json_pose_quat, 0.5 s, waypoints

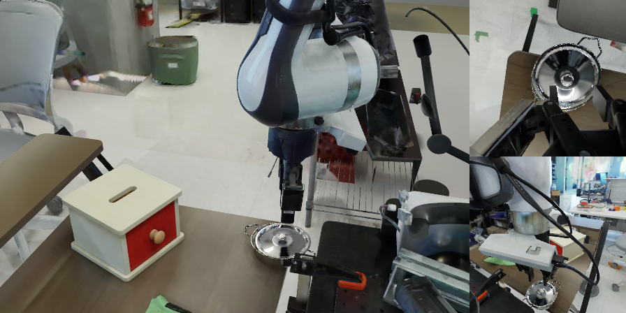R 406 -236 100, 1 1 -100, -27 96 0, 43. Camera 285 438 593, 26 -83 -50, -95 -30 0
{"arm": {"position": [0.406, -0.236, 0.100], "rotation": [0.004, -0.134, 0.991, 0.003], "gripper": 0.043}}

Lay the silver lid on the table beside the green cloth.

{"arm": {"position": [0.410, -0.237, 0.041], "rotation": [0.002, -0.134, 0.991, 0.002], "gripper": 0.044}}
